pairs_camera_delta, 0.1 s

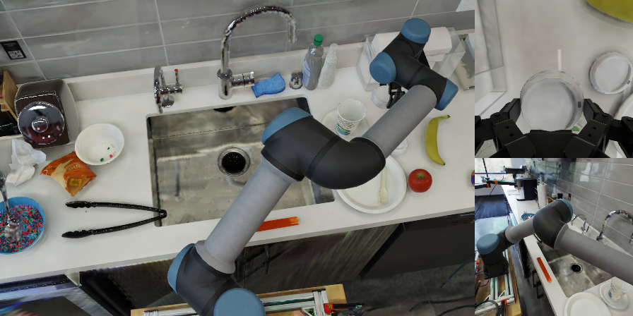R 476 -202 1533, 0 48 88, 11 87 -48, 79. Camera 1531, 0 -48 -88

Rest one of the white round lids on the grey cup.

position x=-9 y=-10 z=-26 rotation rx=+0.3 ry=+0.2 rz=-0.2 grip=-1
